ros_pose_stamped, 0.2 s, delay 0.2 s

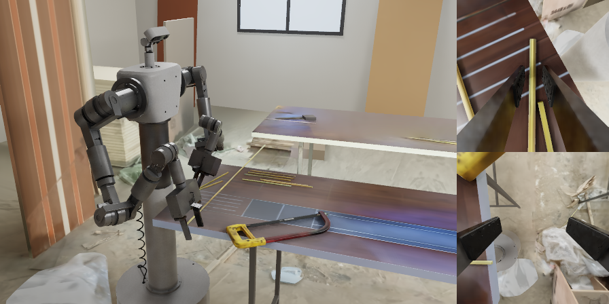R 400 -438 59, 27 -1 -96, -1 -100 1, 94. L 213 -23 20, -22 -45 -87, -90 44 0, 24. Camera 984 -1680 867, -32 88 -34, 94 34 0
right_pose: {position: {x: 0.3998, y: -0.4380, z: 0.0594}, orientation: {x: 0.990, y: -0.006, z: 0.138, w: 0.007}}
right_gripper: {position: 0.0940}
left_pose: {position: {x: 0.2131, y: -0.0234, z: 0.0202}, orientation: {x: 0.511, y: -0.820, z: 0.137, w: 0.219}}
left_gripper: {position: 0.0244}

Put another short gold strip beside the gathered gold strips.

right_pose: {position: {x: 0.3998, y: -0.4380, z: 0.0594}, orientation: {x: 0.990, y: -0.007, z: 0.138, w: 0.006}}
right_gripper: {position: 0.0934}
left_pose: {position: {x: 0.2143, y: -0.0250, z: 0.0181}, orientation: {x: 0.511, y: -0.819, z: 0.138, w: 0.220}}
